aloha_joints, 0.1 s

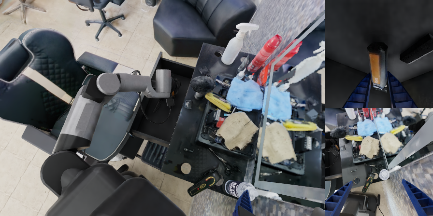R joints -56 -166 6 -115 17 -73 100, 249 -221 570, 59 6 -80, 14 -99 3, 102. L joints -82 49 -97 -67 -113 -45 -11, 574 258 59, 44 13 -89, -67 70 -24, 31. Camera 169 3 985, 27 21 -94, 62 -78 0
[-1.436, 0.853, -1.689, -1.165, -1.971, -0.790, -0.186, 0.30, -0.981, -2.904, 0.105, -2.010, 0.300, -1.274, 1.747, 1.00]

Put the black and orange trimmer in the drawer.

[-1.420, 0.837, -1.676, -1.131, -1.964, -0.789, -0.168, 0.00, -0.981, -2.904, 0.105, -2.010, 0.300, -1.274, 1.747, 1.00]
